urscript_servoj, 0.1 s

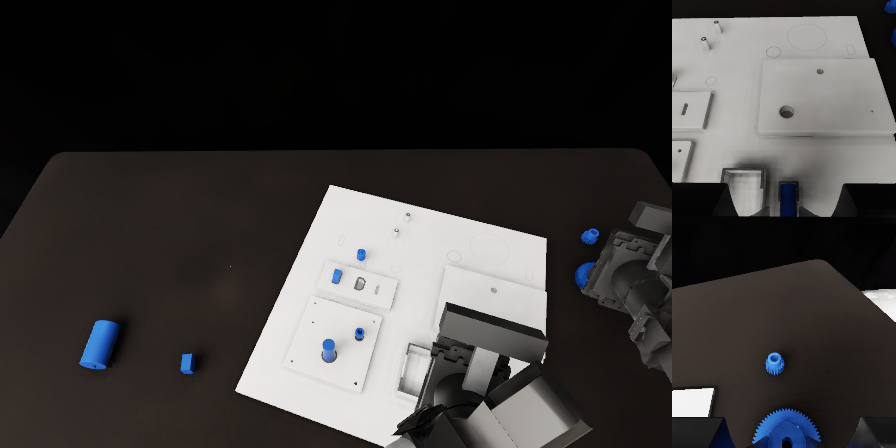R joints -22 114 60 21 0 0, 467 -436 23, 78 -32 -54, -37 -93 0, 30. L joints -61 125 90 -17 -30 -31, 309 -173 29, 70 -22 -68, -32 -95 -2, 25. Camera 175 -36 559, 59 0 -80, 0 -100 -1
servoj([-0.3774, 1.9873, 1.0522, 0.3696, 0.0056, 0.0005]) # right
rq_move(153) # right
servoj([-1.0720, 2.1818, 1.5728, -0.3002, -0.5304, -0.5478]) # left
rq_move(168) # left

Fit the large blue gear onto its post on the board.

servoj([-0.3771, 1.9128, 1.0985, 0.2757, 0.0009, -0.0012]) # right
rq_move(255) # right
servoj([-1.0717, 2.1645, 1.5868, -0.2662, -0.5182, -0.5592]) # left
rq_move(170) # left
